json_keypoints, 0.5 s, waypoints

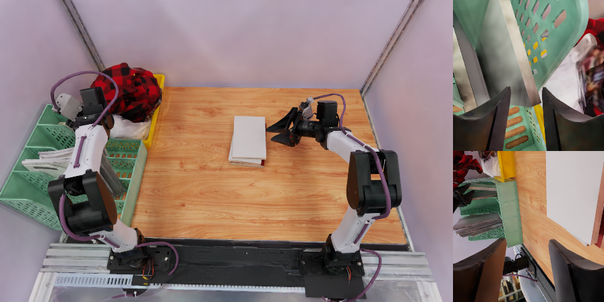R 405 -129 151, 40 83 -38, -8 -38 -92, 49. L 383 495 199, 41 73 -54, 91 -34 24, 31. Camera -168 13 939, 53 2 -85, 3 -100 -1
{"right": {"points": [356.5, -228.6, 197.1, 407.7, -115.7, 182.8, 402.0, -142.0, 119.6]}, "left": {"points": [333.2, 407.7, 263.8, 406.0, 486.8, 204.6, 359.5, 504.1, 192.5]}}

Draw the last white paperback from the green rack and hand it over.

{"right": {"points": [356.5, -228.8, 196.7, 407.6, -115.7, 182.6, 401.8, -142.0, 119.1]}, "left": {"points": [331.1, 405.4, 264.3, 400.8, 486.4, 203.9, 353.5, 503.2, 193.7]}}
